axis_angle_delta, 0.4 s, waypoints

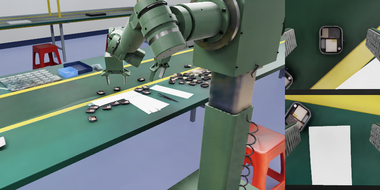R 555 -110 45, 30 10 -95, 18 -98 -5, 85. L 664 88 35, 31 -28 -91, -66 -75 0, 85. Camera -527 918 584, 70 -60 -39, -65 -76 0

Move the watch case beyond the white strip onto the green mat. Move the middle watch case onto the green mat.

right position: 9.0 0.7 -0.2; rotation: -0.14 -0.76 -0.63 10.7
left position: 0.0 0.0 0.0; rotation: 0.73 -0.49 -0.48 0.1
